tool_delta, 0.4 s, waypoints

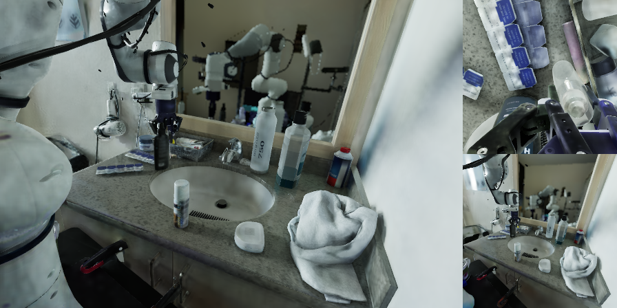R -225 307 836, 1 100 0, 64 -1 76, 30. Camera 389, 4 38 93, 100 -10 0

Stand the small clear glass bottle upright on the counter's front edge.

R511442440501501500470
